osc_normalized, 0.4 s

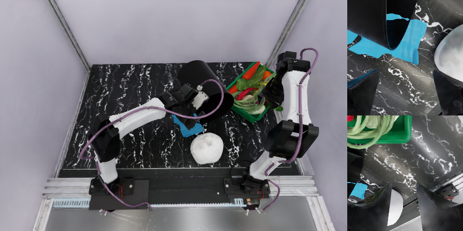R 300 -384 221, 19 -16 -97, -68 -73 -1, 39. L 278 -43 144, 34 -43 -84, -80 -59 -2, 85. Camera -183 8 936, 52 1 -86, 0 -100 -2

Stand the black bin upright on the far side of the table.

[-0.003, 0.000, 0.002, 0.000, 0.000, 0.000, 0.09, -0.007, -0.009, -0.007, 0.000, -0.003, -0.009, -1.00]
